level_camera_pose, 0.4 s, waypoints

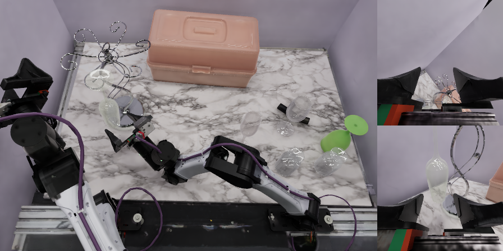R -197 795 446, -69 -31 65, 68 3 73, 83. L -364 500 389, -65 -26 72, 62 -73 30, 91. Camera 936, 3 87 49, 100 -3 0
R451699362431469565568503573083 L409625347435474572562427530091

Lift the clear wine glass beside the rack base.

R471687361441488580579507560091
